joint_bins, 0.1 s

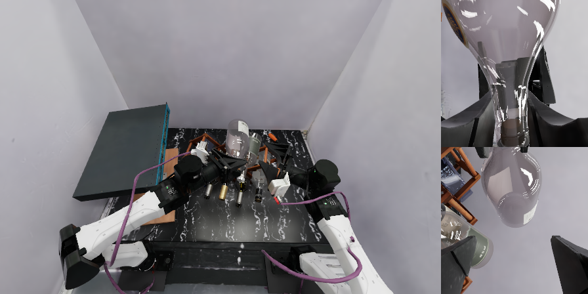R joints 9 52 50 3 -54 -78, 287 -137 375, 46 89 -1, 16 -7 98, 88. L joints -50 72 65 2 1 -91, 245 -49 381, 63 -77 -9, 9 -4 100, 30. Camera -83 27 875, 63 -1 -78, 2 -100 3

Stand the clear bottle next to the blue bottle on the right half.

129 136 130 135 120 127 255 128 128 128 128 128 128 37
